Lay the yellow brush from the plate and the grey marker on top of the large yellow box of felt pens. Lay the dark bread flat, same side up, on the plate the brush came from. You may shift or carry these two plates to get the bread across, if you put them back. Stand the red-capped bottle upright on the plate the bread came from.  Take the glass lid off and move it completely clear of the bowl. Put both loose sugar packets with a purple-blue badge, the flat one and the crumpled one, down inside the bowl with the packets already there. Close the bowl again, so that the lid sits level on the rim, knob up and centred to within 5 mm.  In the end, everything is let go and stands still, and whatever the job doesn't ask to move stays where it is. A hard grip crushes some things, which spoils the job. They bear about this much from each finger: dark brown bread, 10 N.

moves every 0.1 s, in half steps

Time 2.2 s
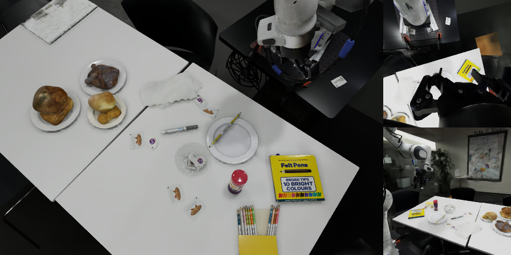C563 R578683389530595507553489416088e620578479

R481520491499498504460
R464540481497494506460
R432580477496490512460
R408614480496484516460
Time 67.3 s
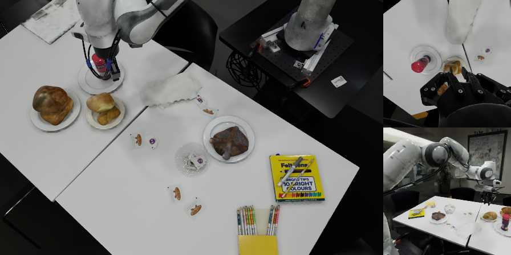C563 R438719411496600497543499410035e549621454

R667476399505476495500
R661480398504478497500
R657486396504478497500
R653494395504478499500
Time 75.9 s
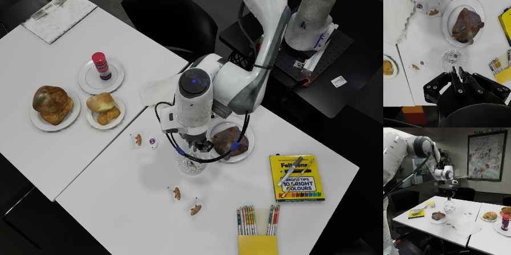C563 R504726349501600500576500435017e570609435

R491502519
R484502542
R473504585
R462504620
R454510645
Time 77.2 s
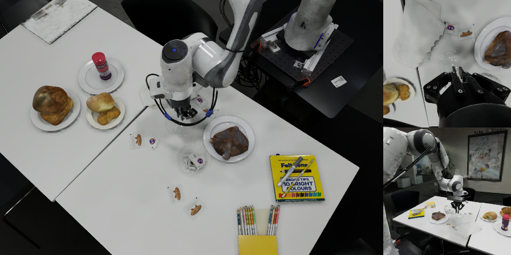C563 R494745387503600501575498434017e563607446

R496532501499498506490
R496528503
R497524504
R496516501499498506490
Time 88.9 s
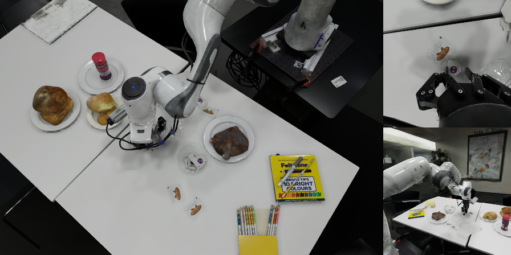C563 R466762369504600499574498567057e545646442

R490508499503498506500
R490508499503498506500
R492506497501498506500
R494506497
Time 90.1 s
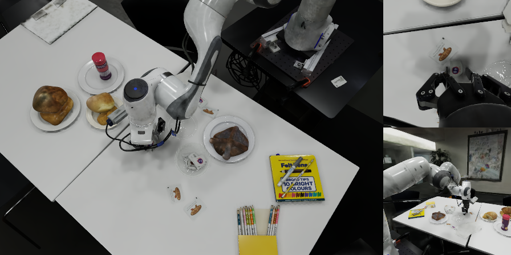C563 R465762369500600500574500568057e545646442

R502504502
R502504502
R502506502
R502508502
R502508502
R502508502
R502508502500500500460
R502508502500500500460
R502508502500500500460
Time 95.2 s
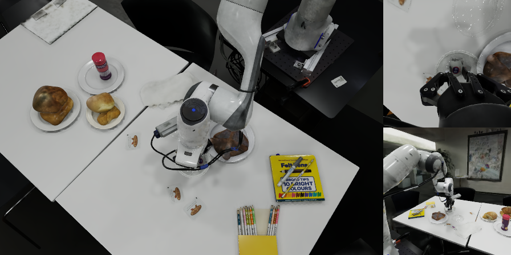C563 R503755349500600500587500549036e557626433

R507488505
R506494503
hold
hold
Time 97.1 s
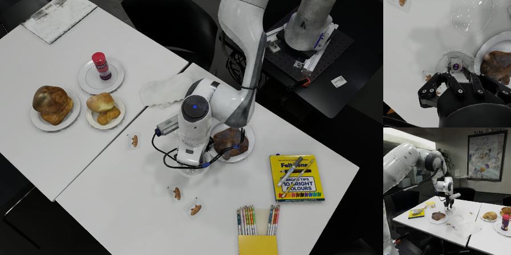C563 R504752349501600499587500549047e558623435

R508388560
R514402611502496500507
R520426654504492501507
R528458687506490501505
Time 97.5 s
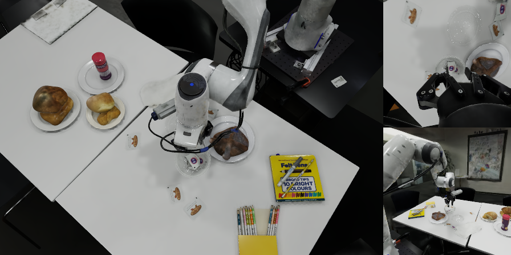C563 R503740360501600500586499551055e560613443

R534478698504490503500
R536492697500490502500
R539496691499492504500
R536504684497492504500
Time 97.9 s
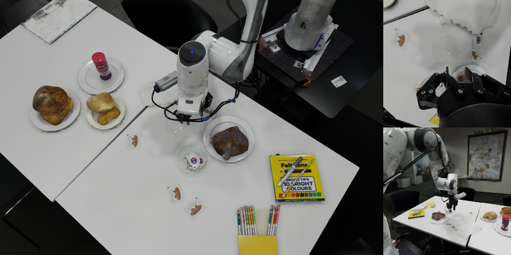C563 R505742386502600501584498555055e563603455

R533510680497492504500
R529534659497492504500
R528556639499492504500
R529564599499494506500
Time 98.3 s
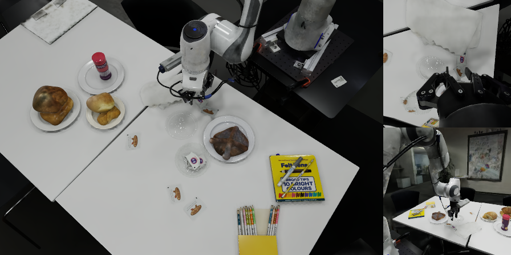C563 R507748409503600501582497558055e564599463

R530564563499496506500
R522542529499496506500
R513522510
R504506501499500506500
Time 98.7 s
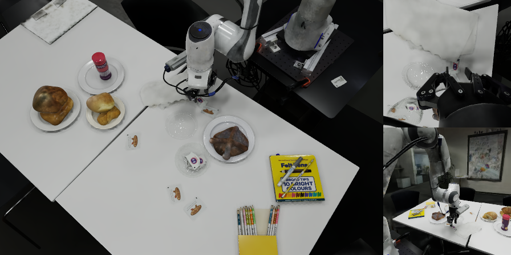C563 R511756415503600500580497559055e561601464

R498496500499500506500
R498494502499502506500
R499496504
R501496506
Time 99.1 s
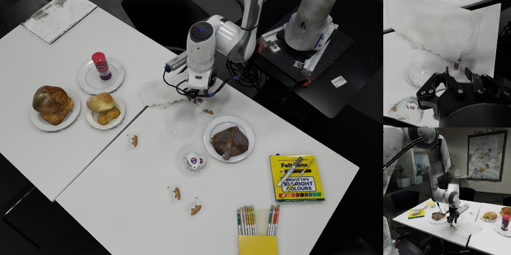C563 R510756415501600500581499559055e561601464

R501494504
R501492504
R502492502
R500494502
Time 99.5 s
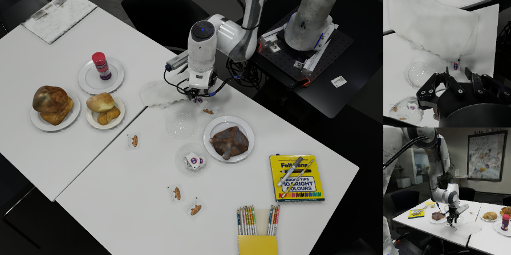C563 R511755415501600500581500559055e562600463

hold
hold
hold
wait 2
R497518496500494500500
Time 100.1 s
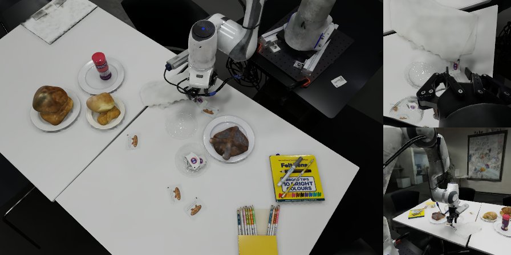C563 R511755415500600500581500559055e562600463

R495534491500488500500
R497542492500490500500
R497548492500492498500
R495546491
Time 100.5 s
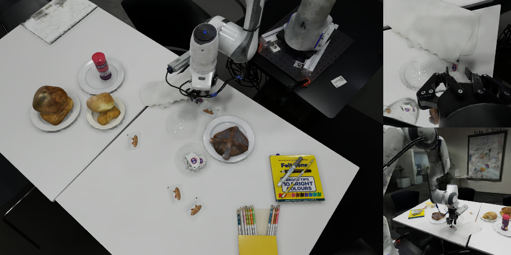C563 R512758416500600501578499562055e561601462

R493542491
R489532490
R489524489
R487518488
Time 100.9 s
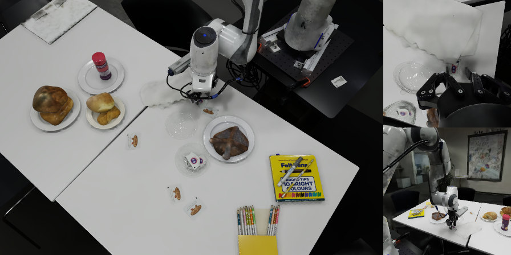C563 R513761416501600502578498563055e560603461

R487514488
R487514488
R487514488
R489514489498500502460
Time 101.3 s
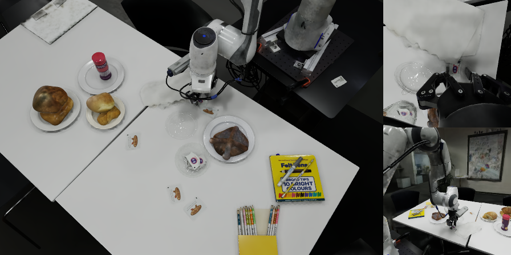C563 R512761415500600501578499563053e559604461

R493512493498500500460
R497508496498500500460
R502506500500500500460
R506502503500500498466
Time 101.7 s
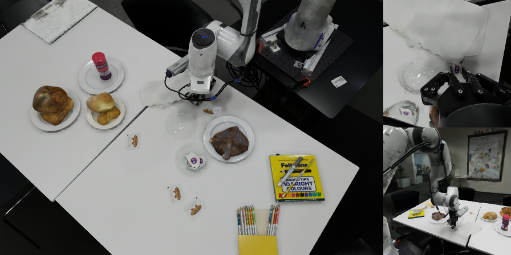C563 R510761414500600500578500563033e559604461

R506502503500500498466
R514496500500500498467
R523490495
R527476494
R529460492
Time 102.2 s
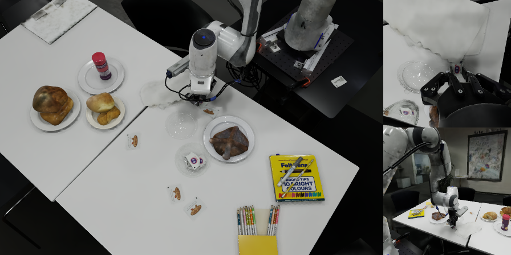C563 R511761413500600500577500563033e559604461

R527428495
R524398503
R519390511
R514394518
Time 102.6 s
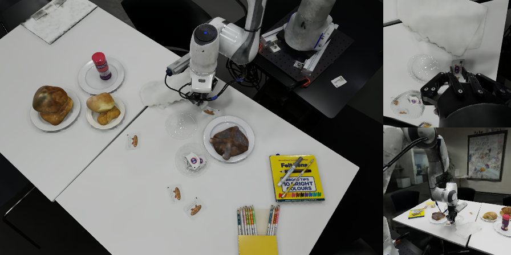C563 R511752409499600498578502562033e563600462

R517422524504498497490
R523450527504498497490
R527472528505498495490
R529482526505498495490
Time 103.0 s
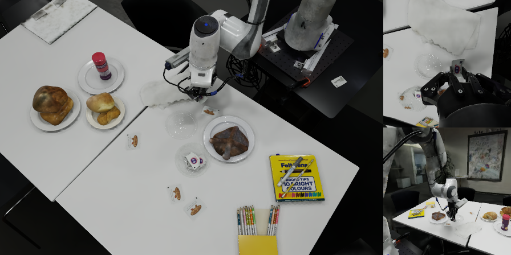C563 R510746410498600499579503562033e567596464

R527484524503498494490
R523482521503498494490
R518482518
R510484513
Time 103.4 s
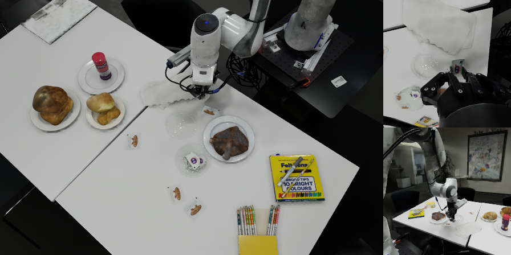C563 R513745412500600500578500562033e569594465

R507488507
R504496503
hold
R498504498
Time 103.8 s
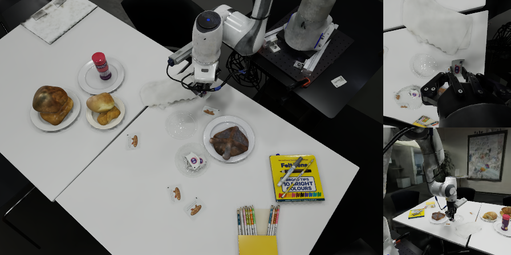C563 R514744413500600500578500563033e570593465

R497504496
R497504496
R497504496
R497504496
R497504496
R497504496
R497504496
R494502471
R491498446500504500490
R483492397500508500490
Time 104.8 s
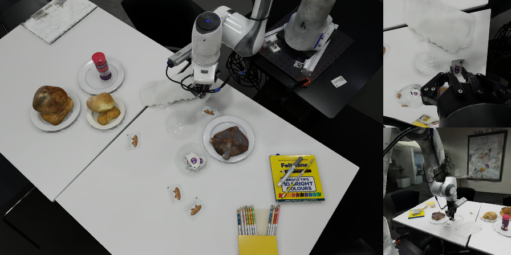C563 R513743410500600500578500563033e570594464

R481488356502512500490
R477486325502516498490
R473486311502518498490
R465490306500518498490
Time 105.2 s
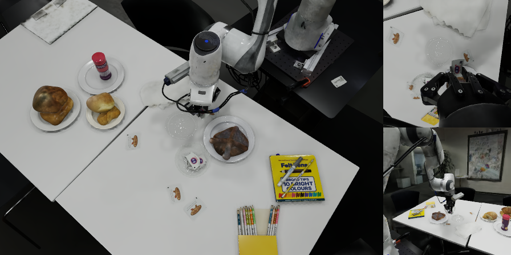C563 R511739386500600500581501559033e567599456

R459496307500518498490
R451506306502520498490
R445516303502520498490
R450556342504516499490
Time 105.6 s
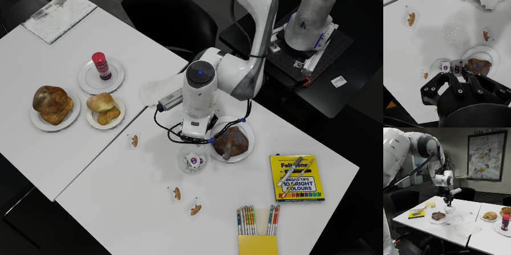C563 R507736358500600499585500553033e562609444

R459592384504514501490
R470606437504510501490
R477604475504508501490
R482574496504506503490
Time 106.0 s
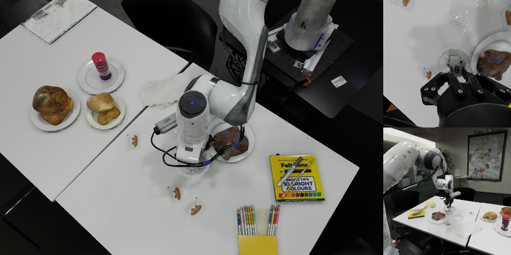C563 R505749349504600499587497550033e558622435

R486546502503504506490
R486522498501502508490
R487510494501502510490
R487506494501502510490
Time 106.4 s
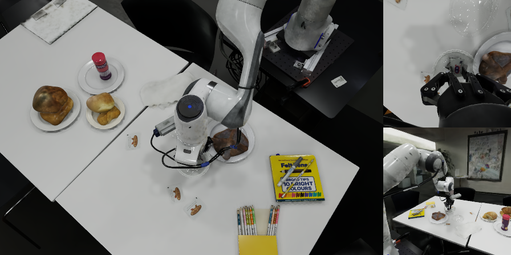C563 R505753349505600500587496549033e557625435

R489506494501502510490
R489506494501502510490
R489506494501502510490
R493506495501502508490
R496506497
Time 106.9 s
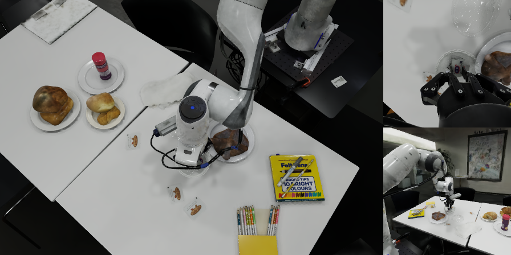C563 R503753349501600500587499549033e557625434

R498504500
hold
hold
hold
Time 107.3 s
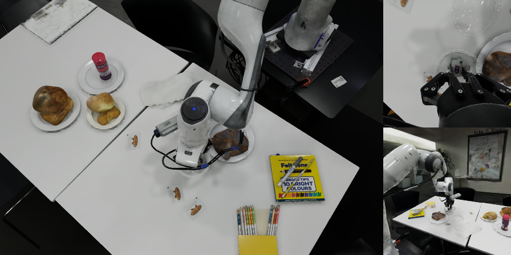C563 R503754348500600500587500548033e558626433

hold
hold
hold
R502500500500500498514
R502500500500500498511
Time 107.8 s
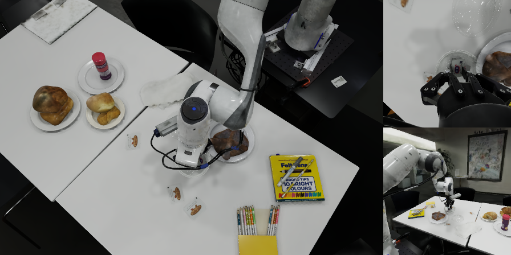C563 R503754349500600500587500548035e558626433

R502500500500500498511
R502500500500500498505
R505474505
R509450507
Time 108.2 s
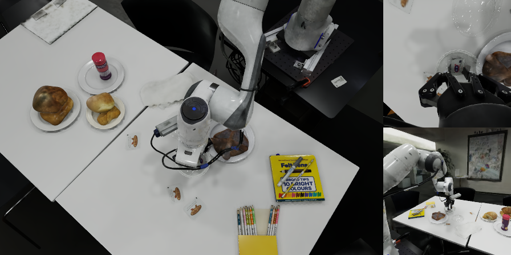C563 R503753348500600500587500548043e558625434

R504414531500518498500
R499384556500538498500
R494398588503562496492
R493422612505580495492
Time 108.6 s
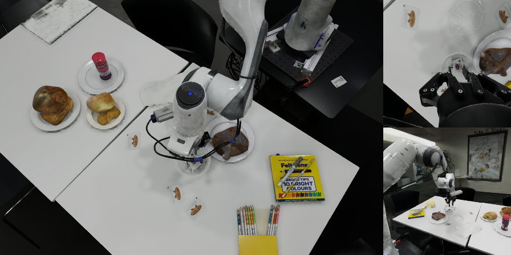C563 R499742352499600498595502530038e559618438

R495452626505592495495
R496472633505596495500
R497478627503598496500
R496478621500600498500
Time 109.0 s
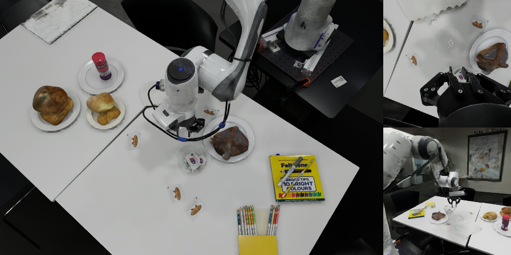C563 R495739370500600501599500483036e562610443

R493482614500598500500
R490488608498594500500
R499506587498572500500
R509524568498554500500
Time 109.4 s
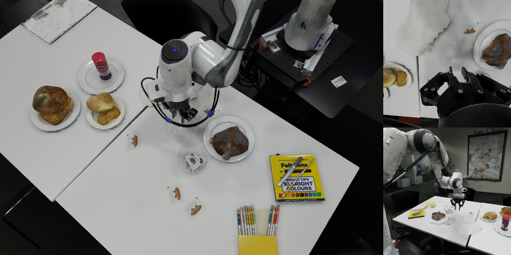C563 R491740384500600501582500443036e564606447

R517520541498532500500
R519510521498518500500
R515498508498510500500
R512490502
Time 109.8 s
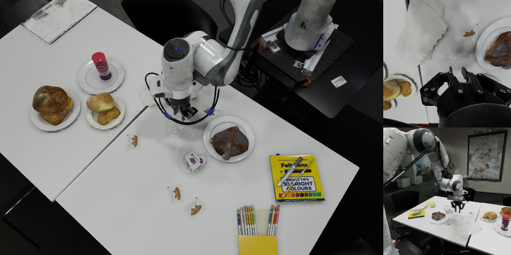C563 R492743388500600501577500436036e563606447

R510488501
R510488501
R510488503
R508490503
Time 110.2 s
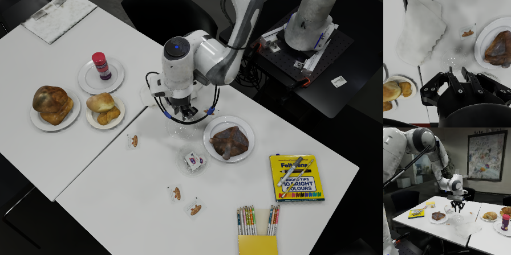C563 R493742388500600500576500435036e564605448

R505494505
R502498502
hold
hold
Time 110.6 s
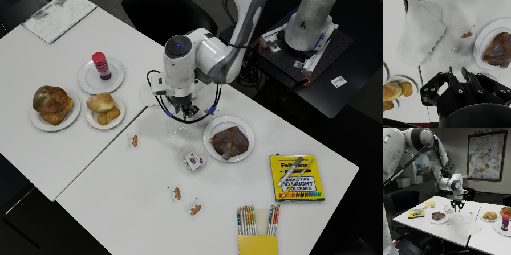C563 R494741388500600500575500434036e565604448

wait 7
R493518495
R489534490
R491544493
R491548495
R493542495
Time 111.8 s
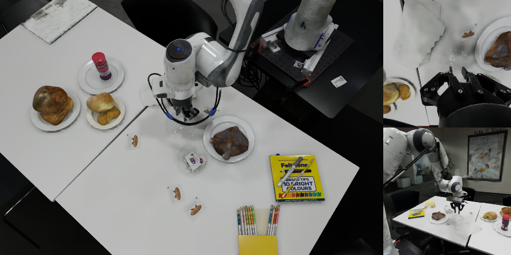C563 R494746388501600500575499434036e563606447

R491534495
R491524495
R492520497
R490514497
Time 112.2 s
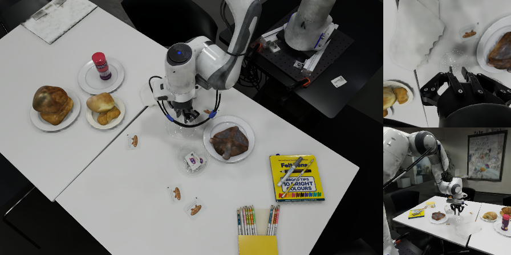C563 R494750388501600500575499434036e562608446

R490510497
R490508497
R491506495
R491506495
R492506497
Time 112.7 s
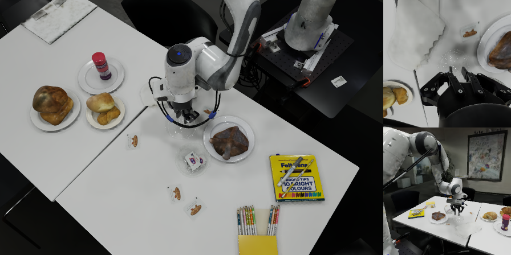C563 R494750388501600499575499434036e562609446

R492504499502498500464
R496502499502498500464
R498500502502498500467
R500500502502500500476
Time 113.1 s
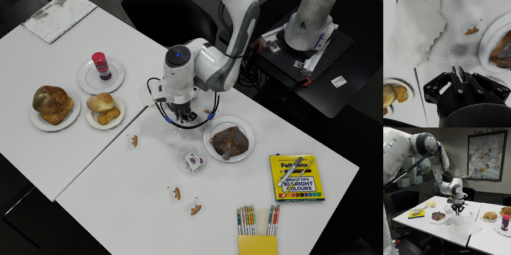C563 R493750387500600499576500435017e561609445

R505502505502500498482
R507504505500500498482
R507492505500500498482
R507482505
R511464508
R515446512
R515416512
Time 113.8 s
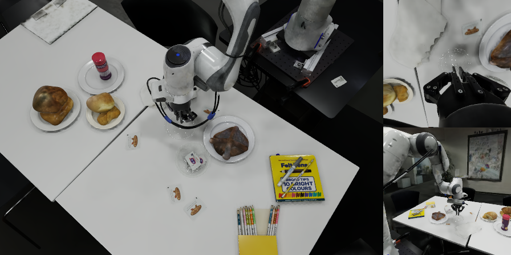C563 R492750387499600500576500435017e561609445

R515388512
R513384508
R514392504
R518424504
